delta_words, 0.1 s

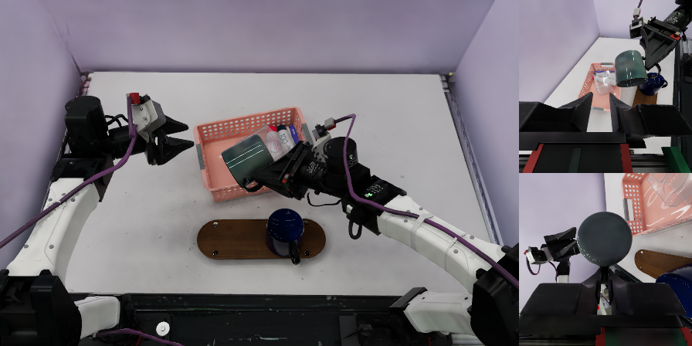R -2 717 428, -79 34 51, 35 93 -9, 13. L -158 672 498, 89 16 43, 40 17 -90, 33. Camera 952, -1 86 52, 100 1 0

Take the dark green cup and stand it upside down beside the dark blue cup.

R left 4 down 5 near 14 tipaway 6 cw 2 tipright 14 close 13 L left 35 down 16 away 13 tipnear 13 ccw 4 tipleft 7 open 1
